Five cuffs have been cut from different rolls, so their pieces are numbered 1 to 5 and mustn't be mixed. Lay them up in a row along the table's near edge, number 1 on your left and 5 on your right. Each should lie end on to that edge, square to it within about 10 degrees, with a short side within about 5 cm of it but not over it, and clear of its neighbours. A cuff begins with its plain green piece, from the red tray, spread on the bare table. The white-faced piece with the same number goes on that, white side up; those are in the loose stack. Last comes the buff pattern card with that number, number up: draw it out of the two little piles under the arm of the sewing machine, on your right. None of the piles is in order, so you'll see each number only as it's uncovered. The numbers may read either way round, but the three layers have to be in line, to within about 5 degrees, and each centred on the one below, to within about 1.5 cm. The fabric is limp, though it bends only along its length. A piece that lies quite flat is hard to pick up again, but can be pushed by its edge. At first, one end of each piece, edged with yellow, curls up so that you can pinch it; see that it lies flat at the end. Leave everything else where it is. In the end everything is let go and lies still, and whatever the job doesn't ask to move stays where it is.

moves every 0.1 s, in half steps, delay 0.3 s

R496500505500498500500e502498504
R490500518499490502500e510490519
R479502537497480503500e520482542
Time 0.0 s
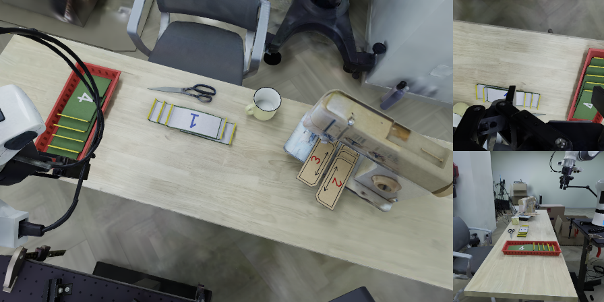C570 R436629285507599513401505515088e416543160

R470504558496474507500e529474565
R460510573496466507500e531472585
R453516585496460507500e531474601
R444526596496456507500e527478618
R440538604496452507500e521486632
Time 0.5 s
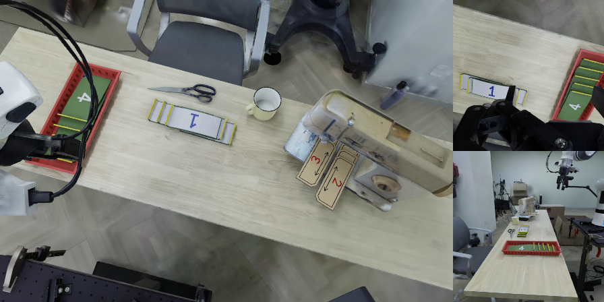C570 R430630296502599512400503494088e420540172

R436552608495450506500e509498643
R431566609495448503500e497512648
R425578606496448502500e484526648
R423592600497448500500e472540640
R422602591498448499500e458552632
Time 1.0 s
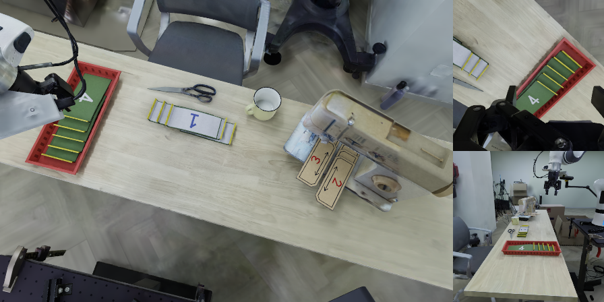C570 R414642322493600506413497450088e423539204

R424608582498450496500e447562620
R427608569498452496500e443568603
R437606557499454494500e443570588
R442598545499458494500e444568571
R446588533499464494500e448564553
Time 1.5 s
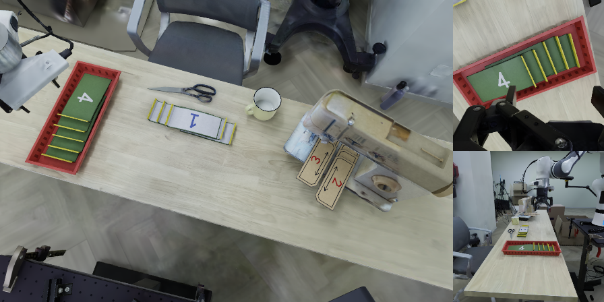C570 R393670344495600500447497415088e413551236

R458572525499472494500e458554541
R472552518501480496500e468540526
R484528510501488498500e481522513
R495506506e495506503
R500496503
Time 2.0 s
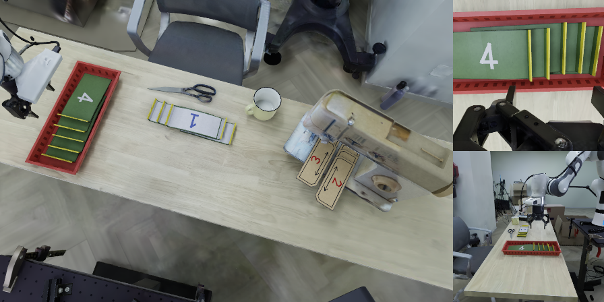C570 R381691351500600499474499403088e402565250

hold
hold
hold
R509522505500500500460
R515546510500502500460
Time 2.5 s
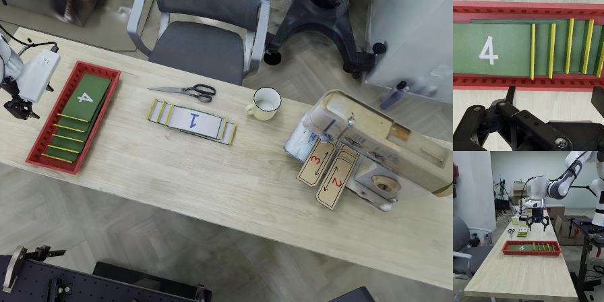C570 R379694352500600499478499403088e400569252

R520568517500502500460
R517568520502500501460
R515560520502502501460
R510534513502502501468
R505532509500500500478
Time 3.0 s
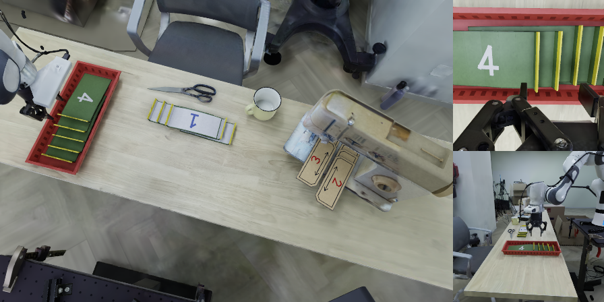C570 R383703353501600499477499403059e400573255

R502532507500500500488
R505536507
R504530508
R499520504
R499522504
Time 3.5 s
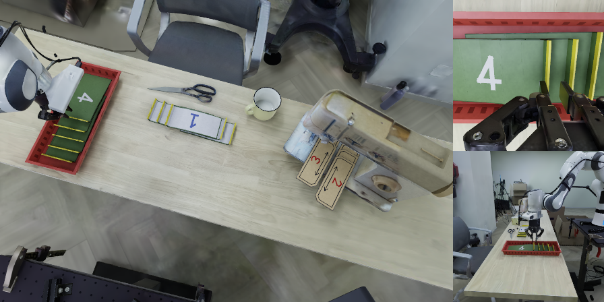C570 R386715356501600499476499403022e400581260

R500522503
R500516503
R499512502
R497516503
R499518504
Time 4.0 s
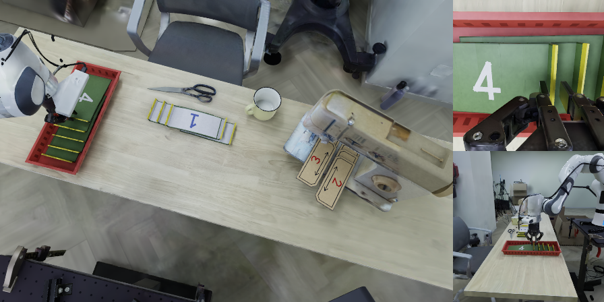C570 R386720356501600499476499403022e400585262

R499512504
R500504503
hold
R499502502499500502478
R499502502499500502478
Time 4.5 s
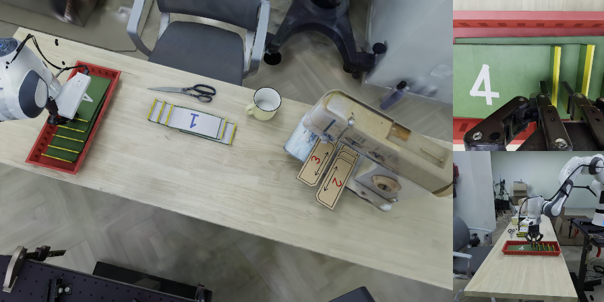C570 R386723356501600499476499403022e400587263

R499502502502500501482
R500502500502500501492
hold
hold
hold
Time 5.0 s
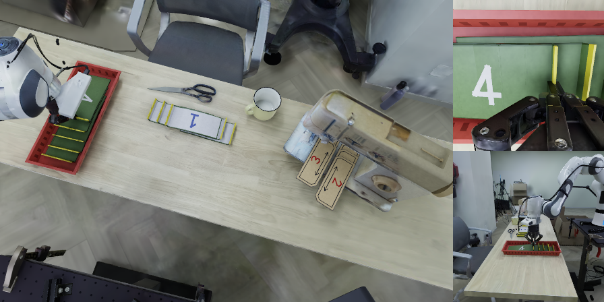C570 R386723357500600500476500403004e400587263

hold
R500474503
R502450507
R504414517
R509400523
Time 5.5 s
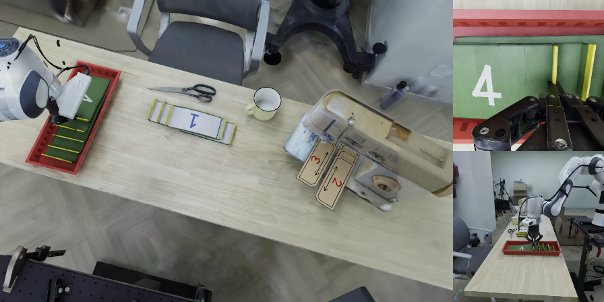C570 R386722357500600499476499403004e400585262

R514400540
R515404554
R519412568
R521414575
R520416576
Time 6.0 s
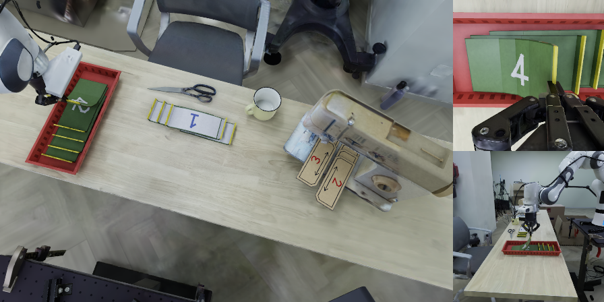C570 R388698365499600500476499403004e403579260

R518416575
R519410552
R520408532
R540442502
R560476484
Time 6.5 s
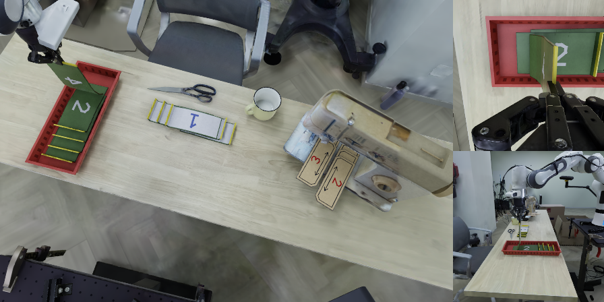C570 R392677381499600499476499403004e407583263

R570500475
R566496474
R561496473
R566502474
R567504475
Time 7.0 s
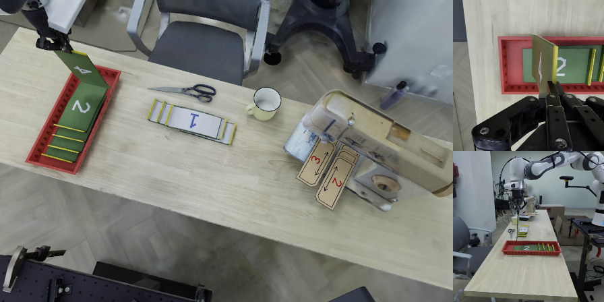C570 R406666379499600499476498403004e412577261

R566500474501502498496
R564498473
R564500473
R566502474
R564500476
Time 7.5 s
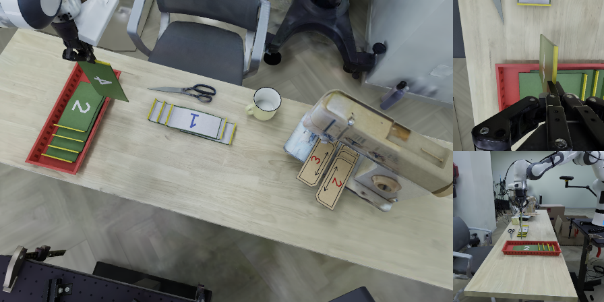C570 R423667372499600499475498403004e417569256

R563498474
R564498473
R564500473
R564502476
R563500474
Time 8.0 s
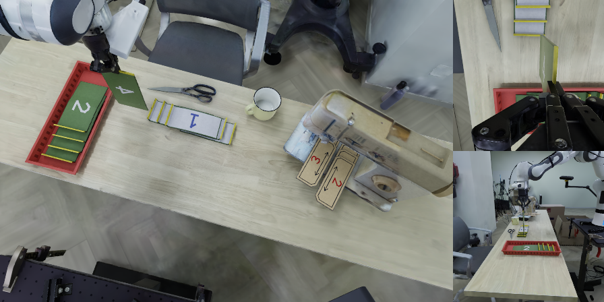C570 R440668364500600499475499403004e422564252

R563500474
R564500473
R564500476
R564500476501502498496
R564500476
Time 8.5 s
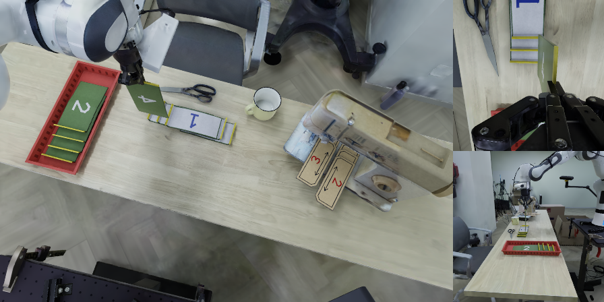C570 R457668357499600499475499403004e427560249

R563500474
R563500474
R564498476
R564500476
R564500476
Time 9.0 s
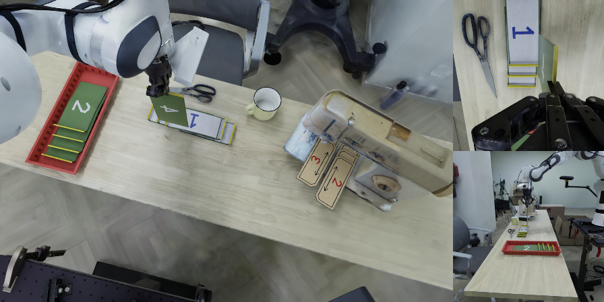C570 R474669350500600499474499403004e432559247

R564500476
R564498476
R564500476
R564502476
R564502476
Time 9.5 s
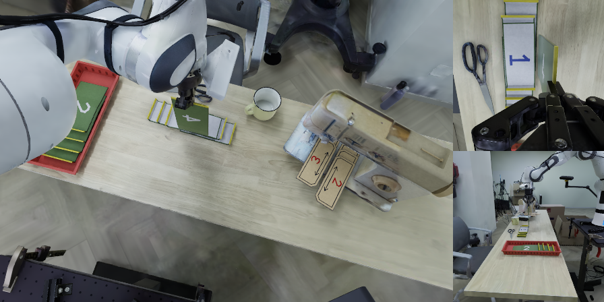C570 R490669343500600499474499403004e437558246

R563500477
R557500482
R540500489500502500496
R530500491
R528498492
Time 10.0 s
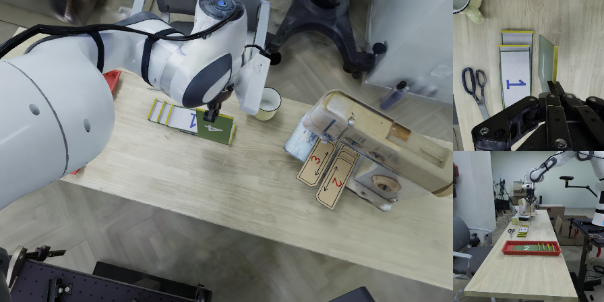C570 R506670336500600499474499403004e442559245

R529498490
R525498492
R514498499
R511498499
R514498499
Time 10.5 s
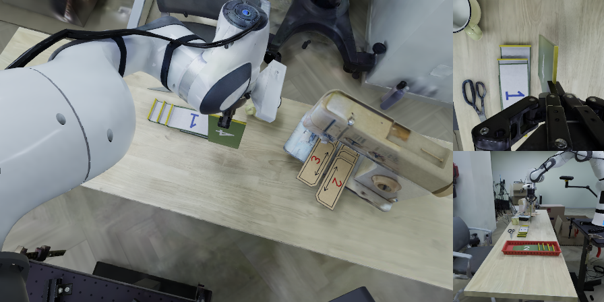C570 R513670333499600499473499404004e445560245

R518500497
R518498497
R515498497
R510498498
R506498499
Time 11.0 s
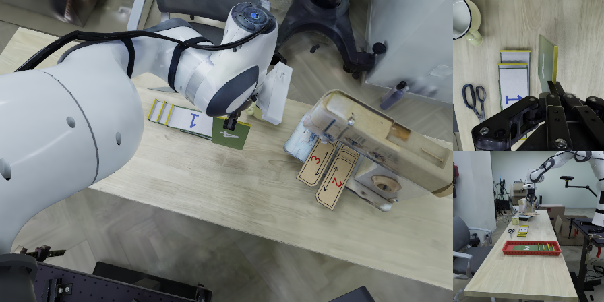C570 R516670332499600499473499404004e446561246

hold
R503498503
R503498503
hold
hold
hold
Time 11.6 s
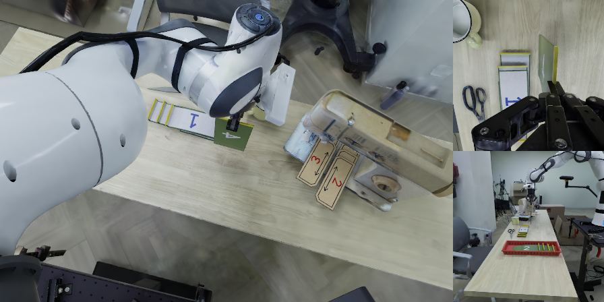C570 R517670332500600499474499404004e446561246

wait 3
R500522500
R500542500
R503556497
R499552494
R494536476
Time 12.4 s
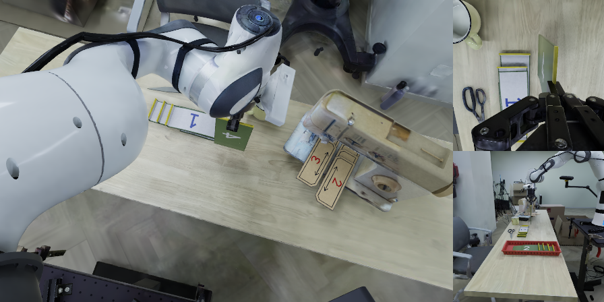C570 R517674332500600499473498404004e447562246

R489528460
R483528445
R481532438
R482532443
R482534443
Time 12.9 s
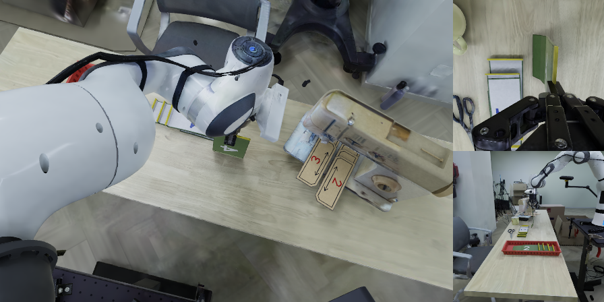C570 R516685324500600498473498404004e447562247

R483536445
R483538445
R484538448
R484540448
R482542449
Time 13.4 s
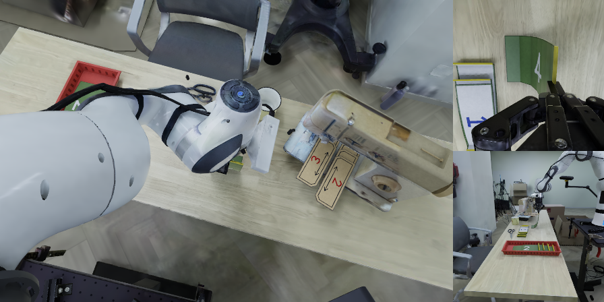C570 R512694309500600498473498404004e446558243

R484546450
R484548453
R486550454
R486552460
R487552463
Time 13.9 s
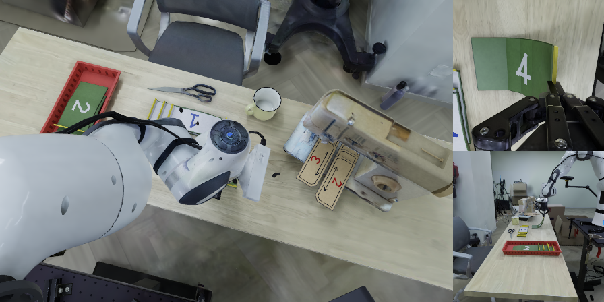C570 R508706296500600499473498404004e447559243

R489546470
R492540475
R493534484
R493532486
R495526491
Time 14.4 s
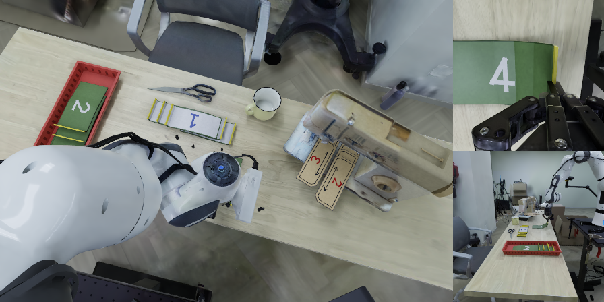C570 R506718286500600499473499404004e451562245

R495522493
R497512497503500500518
R497504500501500498518
R493498486500500500517
R488500474500498500507
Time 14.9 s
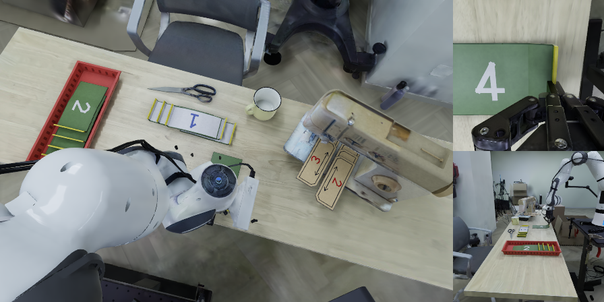C570 R505724283500600499473499404004e454565246

R490500471
R493498484
R492502491
R494506492
R495508488
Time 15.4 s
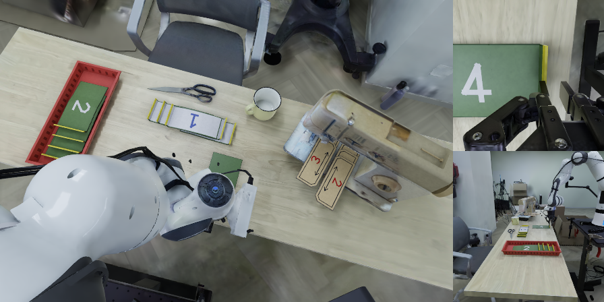C570 R504725279500600499473499404022e456565245

R496508492
R495508496
R494510498
R497510497
R498504499
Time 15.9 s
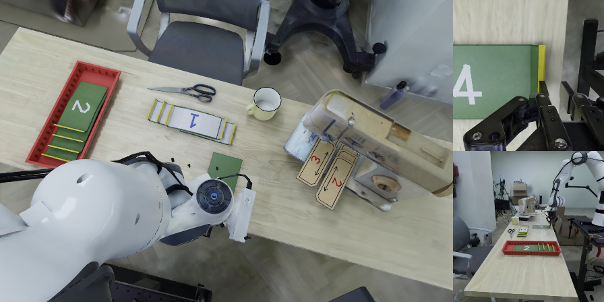C570 R503727276500600499473499404022e457565245

hold
R497498503
hold
hold
hold
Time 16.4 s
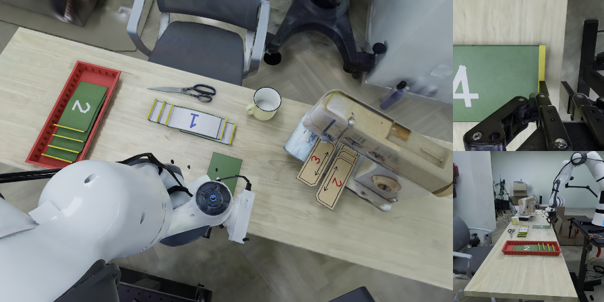C570 R503728276500600499473499404022e458566245

hold
hold
hold
hold
hold
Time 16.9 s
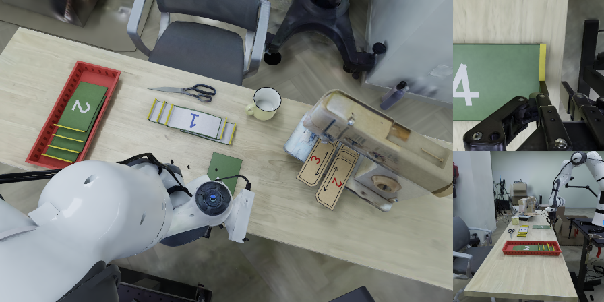C570 R503728276500600499474499404022e458566245

R500502500
R500504500
R500504500
R500506500
R500506500
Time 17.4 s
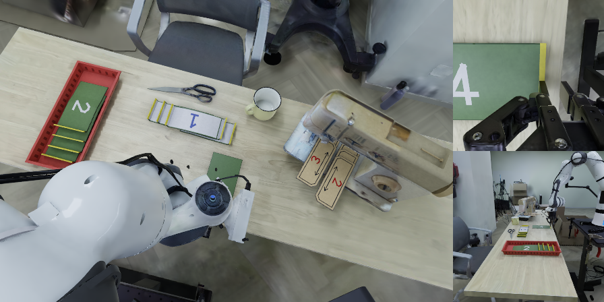C570 R503728276500600499474500404022e458566245

R502506501
R502506501
R502506501
R502506501
R502506501
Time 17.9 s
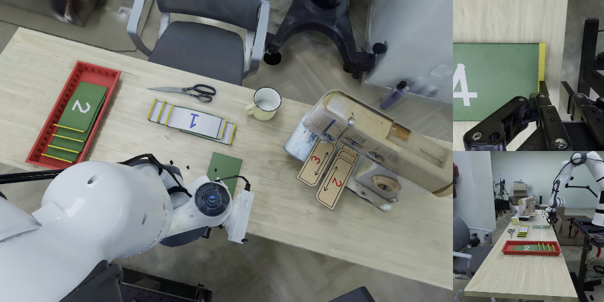C570 R502729276500600499474499404022e458567245

R502506501
R502508501
R502508501
R500500500
hold
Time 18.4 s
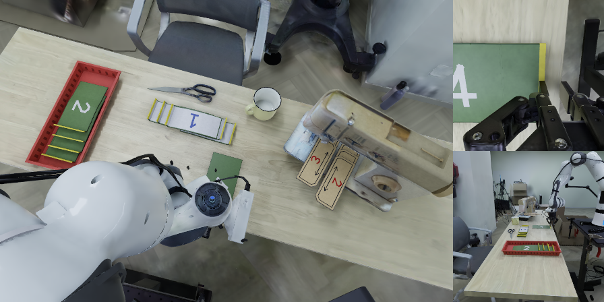C570 R502729276500600500474500404022e458566245

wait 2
R488480505
R477458512
R446438528
R428438537
R417440540
R420436540
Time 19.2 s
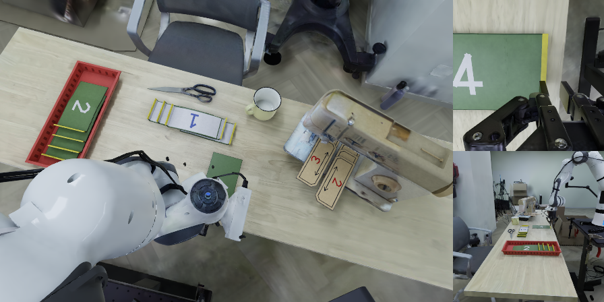C570 R497722279500600500474500404022e452562243

R423434537
R423434537
R432446532498498499500
R442452530
R450464526
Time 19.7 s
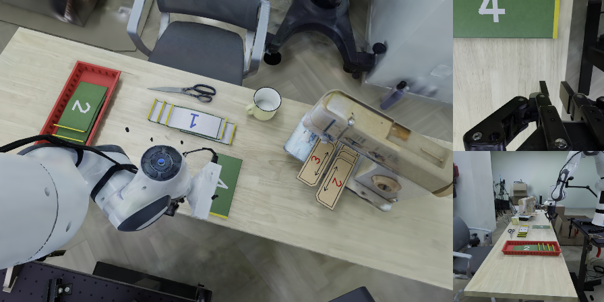C570 R475705291500600500474500403022e436550236

R447470526
R446474528
R446482531
R445488532
R442494532
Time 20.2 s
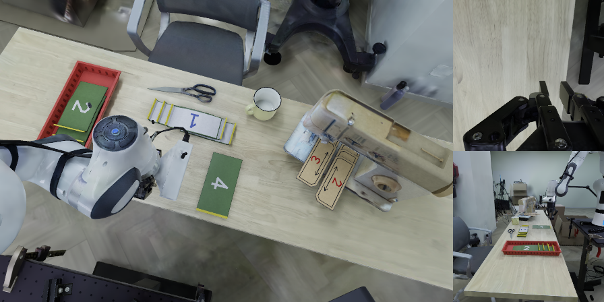C570 R460696299500600500475500403022e428545229

R441498534
R443500534
R443502534
R442502535
R442502535
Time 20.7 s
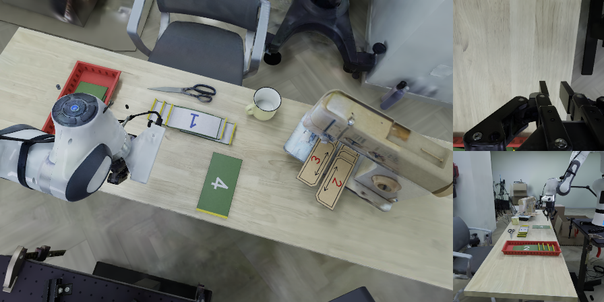C570 R445694307500600500475500403022e424545229

R443502534498498499500
R443500534
R442500535
R442502535
R441504534
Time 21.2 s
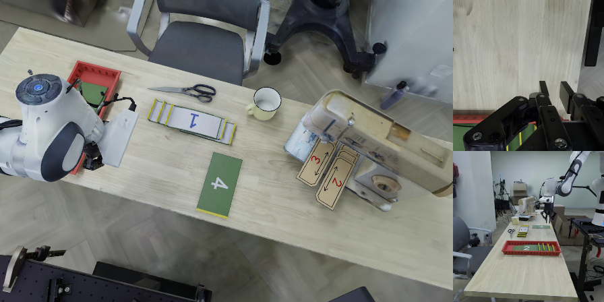C570 R428694316500600500476500403022e418548233

R442502535
R442500535
R442500535
R441502534
R442502535
